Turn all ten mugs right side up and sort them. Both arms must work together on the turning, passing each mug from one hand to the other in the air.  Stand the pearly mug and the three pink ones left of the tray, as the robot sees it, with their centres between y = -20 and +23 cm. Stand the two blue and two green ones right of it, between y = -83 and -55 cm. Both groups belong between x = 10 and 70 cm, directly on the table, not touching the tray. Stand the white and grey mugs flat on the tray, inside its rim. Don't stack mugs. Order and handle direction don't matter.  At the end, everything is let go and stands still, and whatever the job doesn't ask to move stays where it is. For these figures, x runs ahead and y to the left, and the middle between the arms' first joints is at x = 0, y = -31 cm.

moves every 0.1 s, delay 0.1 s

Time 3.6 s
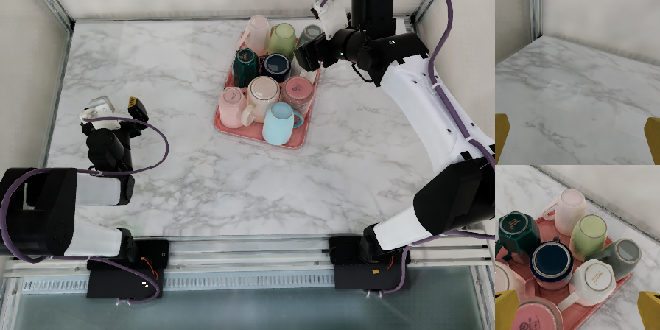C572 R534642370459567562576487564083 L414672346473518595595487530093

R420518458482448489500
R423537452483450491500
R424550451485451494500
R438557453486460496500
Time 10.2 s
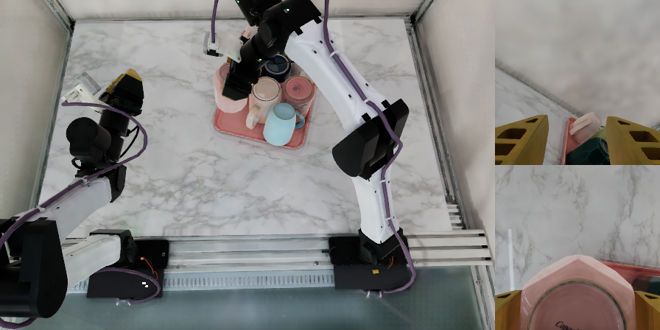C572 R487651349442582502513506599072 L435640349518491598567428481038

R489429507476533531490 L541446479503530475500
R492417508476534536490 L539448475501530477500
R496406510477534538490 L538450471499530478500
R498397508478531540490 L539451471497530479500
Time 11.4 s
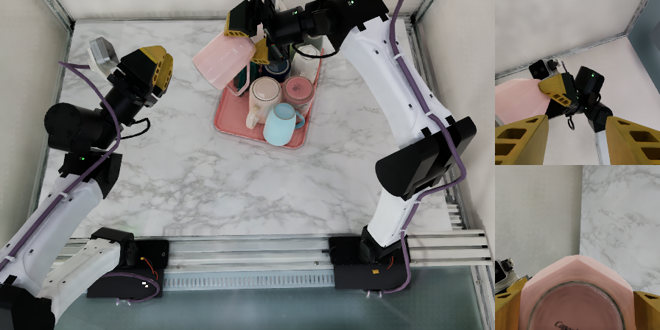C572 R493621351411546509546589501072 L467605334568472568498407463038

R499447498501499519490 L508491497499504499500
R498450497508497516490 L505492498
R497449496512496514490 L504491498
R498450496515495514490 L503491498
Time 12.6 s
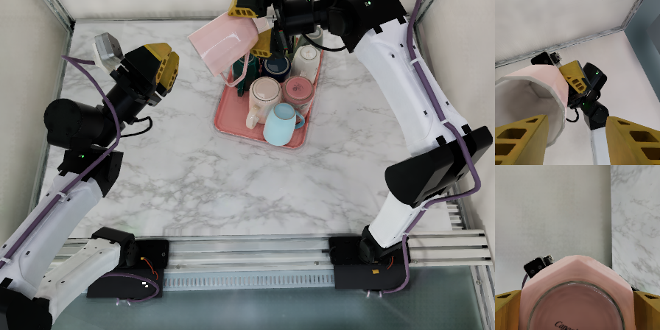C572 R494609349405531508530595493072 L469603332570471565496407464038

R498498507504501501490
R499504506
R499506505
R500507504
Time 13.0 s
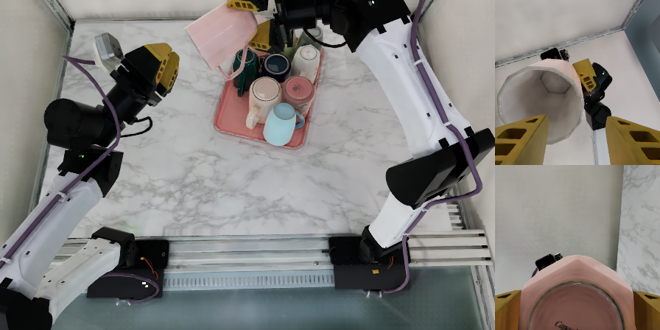C572 R493605349404527509527596499072 L469603332570471565496407464038

R500508504
R500508504
R500508504
R500508504
R500507503
R500507503
R500507503
R500507503
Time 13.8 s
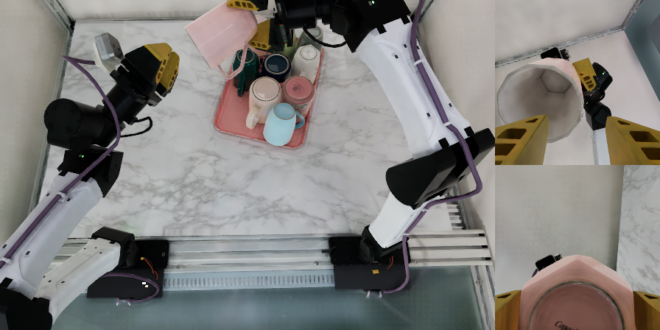C572 R493605350404527510527596500072 L469603332570471565496407464038

R499506502
R499506501
R499506501
R499505501
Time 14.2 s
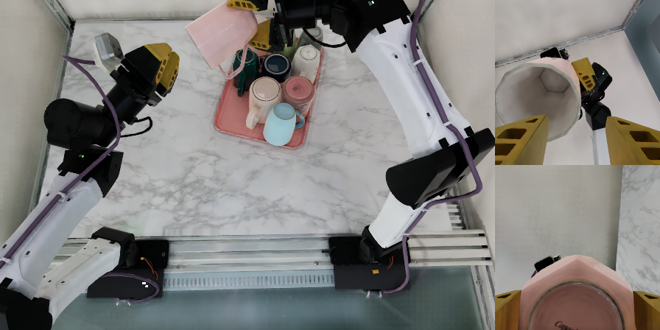C572 R493606350404528510528596499072 L469603332570471565496407464038

R499503501
hold
hold
L509493507502498500500
L518487514503496500500
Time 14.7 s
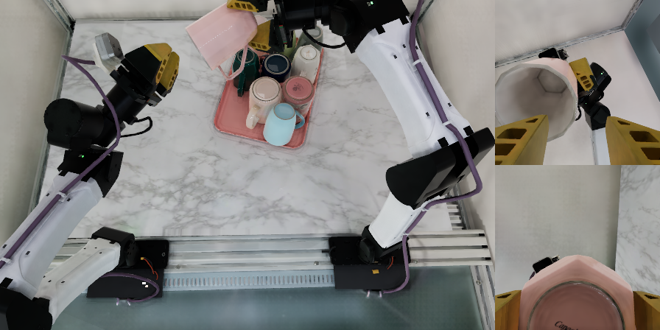C572 R493606350405528510528596499072 L470603332571471565495407464038

L531485520503496501500
L534488524503495502500
L527496522501495502500
R500498499 L519503518500495503500
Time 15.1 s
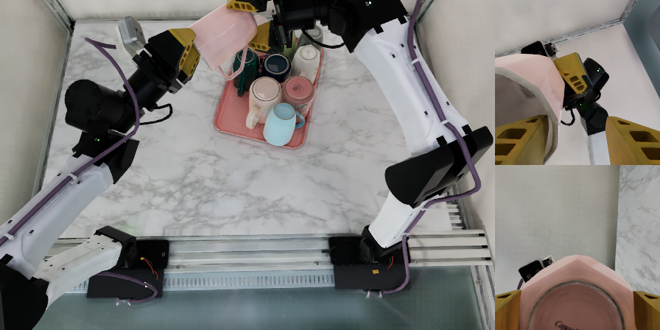C572 R493607351405528510528596498072 L481599337573471562494407463038

R500498499 L508502510501495502500
R500498499 L502500506501495501500
R500498499 L500500504501496501500
R500498499 L499500504501497501500
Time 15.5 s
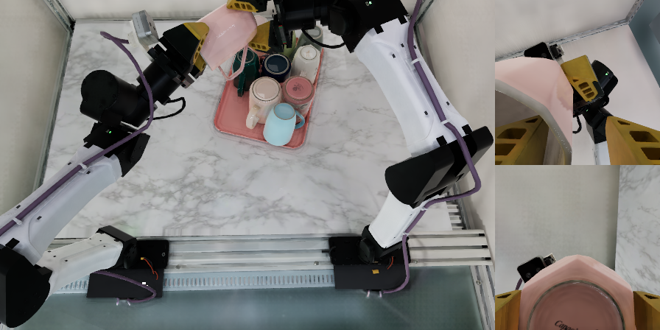C572 R493607351405528510528596498072 L485599339572472563496407464038

R500498499 L499499503502497501462
R500498499 L499500503502497501462
L499495500503498500483
R500498501505500500490 L499495500501499498491
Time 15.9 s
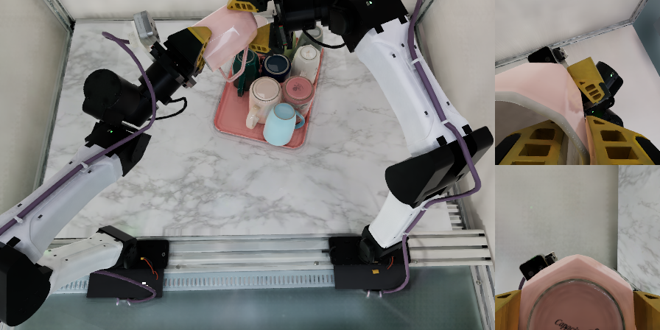C572 R493607350405529509528596493072 L485601340572474564499407463010

R500498502506499500490 L499495500500499498491
R500497502506499500490 L499495500500500498491
R500498502505499500521 L499496500
R499497501505499500521 L499496500
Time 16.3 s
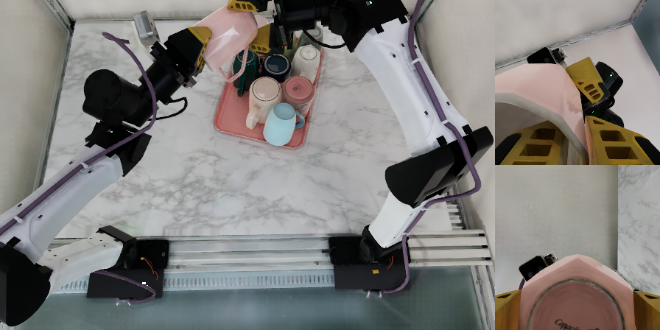C572 R493607350405529509528596493073 L485600340571473565500407462009

R499498501505499500519 L498496500
R500502500 L498494499
R500503501496501499500 L499495498
R500503501495502500500 L499495497
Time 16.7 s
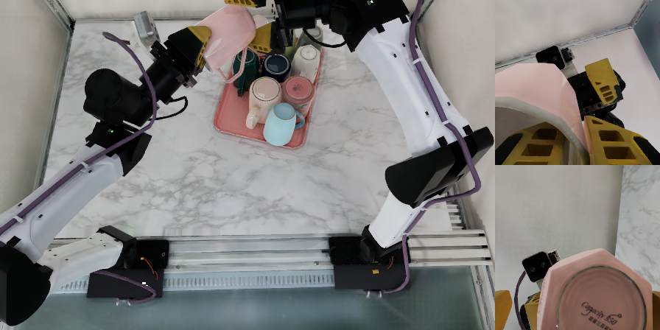C572 R493606350404528509528596502092 L485601341571474566498406465008

R505502500496501499500 L492488487505502499493
R510503499496499498500 L485482477507502498493
R523507505503498495500 L479499488503498504493
R536515512508497492500 L474517502499494510493
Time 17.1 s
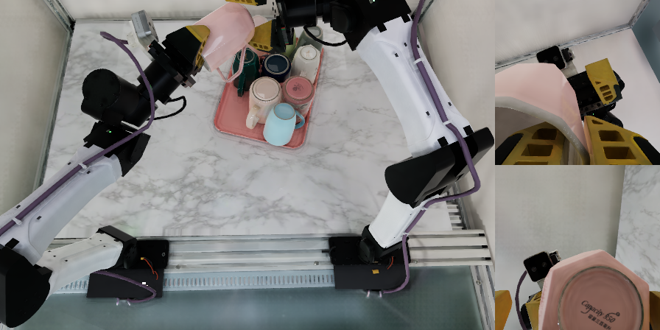C572 R494604351404527510528596505092 L483599340570473566498407464008

R538538516513495487500 L471535530496487522493
R532557516517492483500 L469549550493481533493
R525567509519487481500 L462556561490479542493
R523568506522485479500 L455556563490480547493
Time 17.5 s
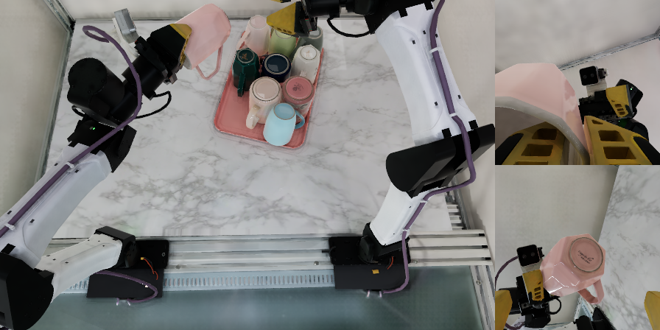C572 R505608358407533516536589528092 L474608349564490576519406472008

R526567504523484479500 L444557554489483550493
R529567502523483478500 L437560546487486552493
R531567499522481478500 L432563531483492552493
R532570496520479478500 L430564521479496552493
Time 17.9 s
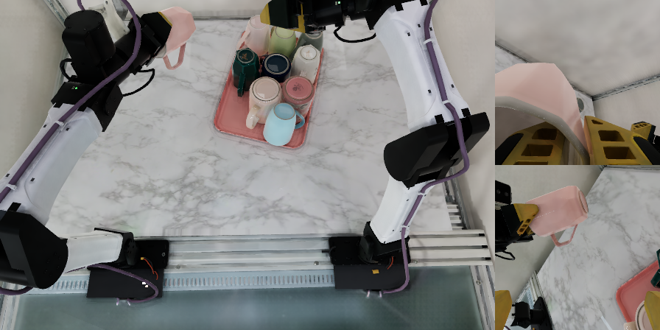C572 R512620362411543515543567560092 L457625368545528585562422493008

R532570492518477478500 L428563506475502550493
R533569487516475479500 L427562495472507547493
R533566482515472480500 L427559480469513543493
R533565478513471482500 L428557469465517540493
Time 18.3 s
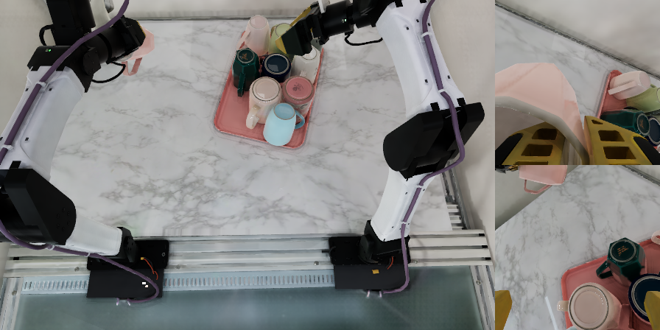C572 R520634365418555513538536585092 L435642375522563575589456511008

R533562474511469483500 L432553456462521535493
R532559471510468485500 L436549447459524530493
R530555471508468487500 L444552444461525523493
R528552470506470489500 L451555445463524517493
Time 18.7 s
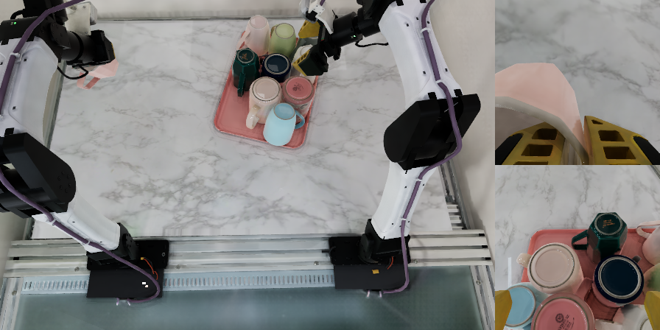C572 R529646365424565508515506599092 L412655369506587550599490507008

R520550470500476492500 L466558455471520510493
R512548470495481495500 L479557466479515506493
R506540470489488497500 L492548473485511502493
R503533472486494498500 L500544476488508500493
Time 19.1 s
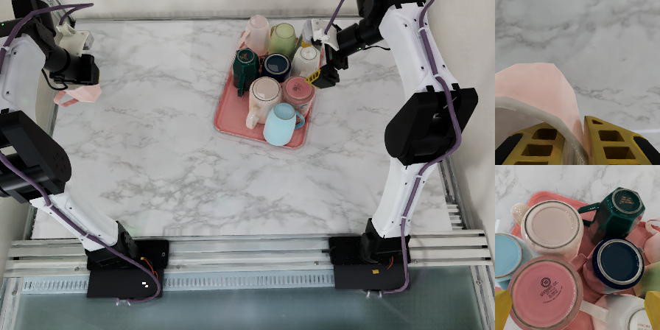C572 R534656363429570502492490599092 L400670360501596529600501495008

R503524474485498499500 L502534481491505500493
R502519476485499499500 L503526483492504500493
R502515478486500499500 L502519485493503500493
R502514479486500499500 L501515485493503500493
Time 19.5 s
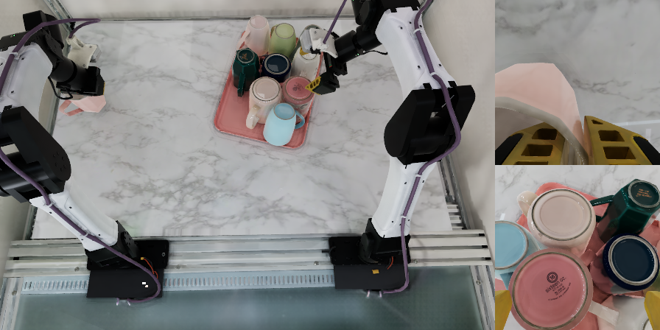C572 R535660362430571498488490599092 L400677358502597525600500491008

R502514479485501500500 L502515484493503499493
R502514479485501500500 L502515483492503499493
R502513479486501500500 L503516483492503499493
R501509482487501500500 L503515483492503499493
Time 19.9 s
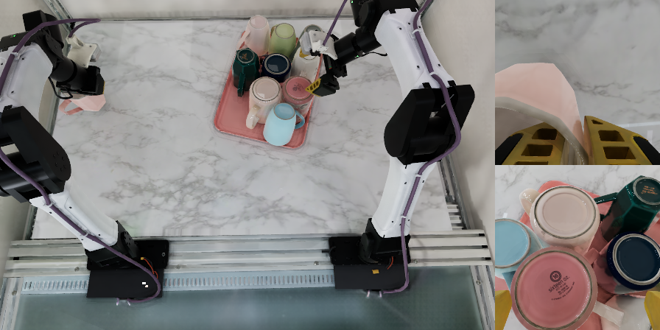C572 R535661361430571496487493599092 L400677358501597526600501491008

R501505486490501500500 L503514484492502499493
R501501490492501500500 L502509488494501499493
R500500493495501500500 L501505490495501499493
R500499496497501501500 L501503491496500499493
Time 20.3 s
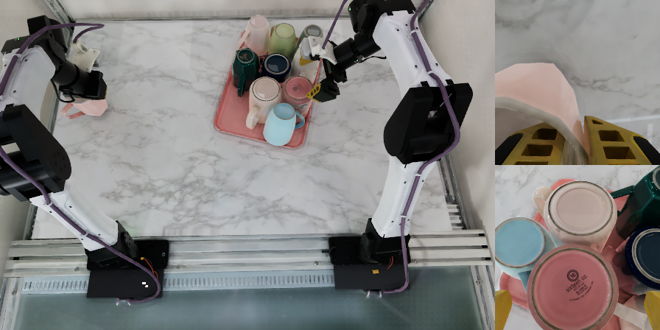C572 R535663357431571491487501599092 L400680356502598522599500489008

L501502492497500499493
L501502494
L500501496
R499498500
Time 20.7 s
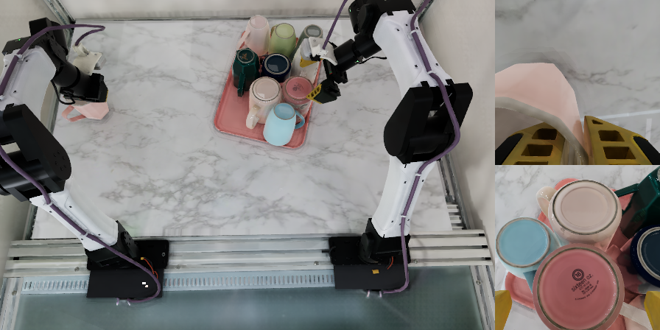C572 R536664356431571490488502599092 L401681354503598519599499488008

hold
R499498500 L499498501
L500498501
R499498501 L500498501
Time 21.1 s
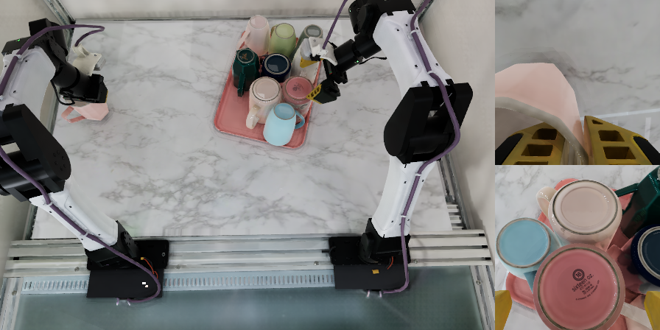C572 R536664356431571490488503599092 L401681354503598519599499488008

L500498501
L500498501
hold
hold
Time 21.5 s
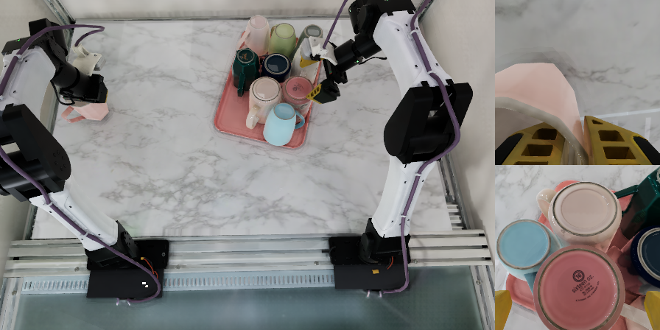C572 R535663356430571490488503599092 L401681354503598519599499488008

hold
R503502501501500494500 L500499501500500500531
R505504502502501488500 L500499501500500500531
R503506502503500484500 L500499501500500500523
R500507503505500480500 L500499502
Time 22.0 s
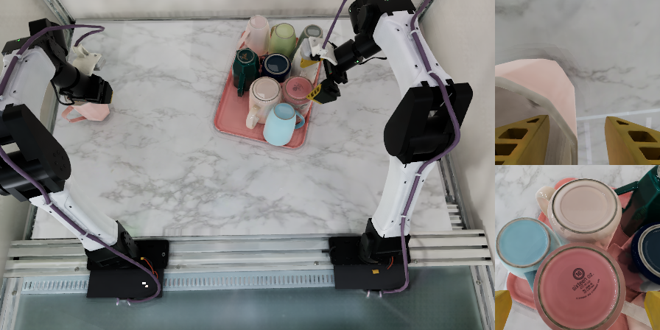C572 R536664356432573490489504599092 L401681354503598518599499488037

R494511506507499485500 L500498502
R489514510509499490500 L500498502
R491520509508499493500
R493525506506500494500
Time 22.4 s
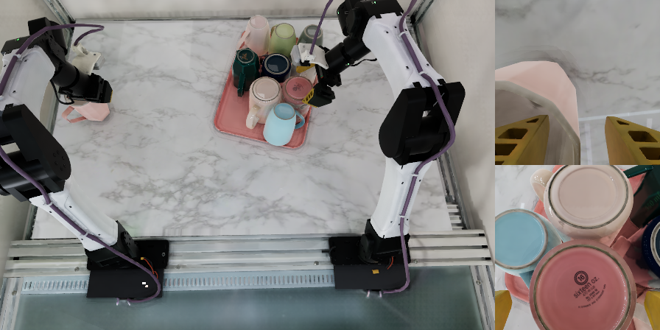C572 R534669355439579488489506599092 L400680354502598519599500488037

R495518505506499495500
R496510504506499495500
R498502504506499496500
R498499504507499496500
